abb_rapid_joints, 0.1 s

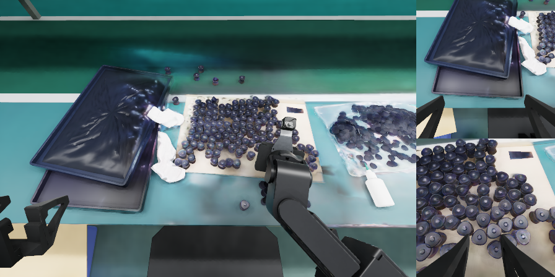R joints 3 14 39 -115 9 -52 67, 446 -152 53, 68 -15 -72, -20 -98 1, 39. L joints -30 -2 55 146 51 -25 -85, 277 323 200, 71 0 -70, 0 -100 0, 99. Torso joints 78. Base. Camera 218 25 522, 49 1 -87, 0 -100 -1
T_ROB_R: MoveAbsJ [3.4,14.2,39.4,-114.6,9.0,-52.2,67.5], vmax, fine, tool0;
T_ROB_R: g_MoveTo 39.1;
T_ROB_L: MoveAbsJ [-29.9,-1.9,55.3,146.4,50.9,-25.2,-84.5], vmax, fine, tool0;
T_ROB_L: g_MoveTo 99.5;
Set_torso [77.9];
Set_base [0.0,0.0,0.0];

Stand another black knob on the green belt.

T_ROB_R: MoveAbsJ [4.5,14.4,39.3,-115.3,9.3,-52.8,66.9], vmax, fine, tool0;
T_ROB_R: g_MoveTo 39.6;
T_ROB_L: g_MoveTo 99.3;
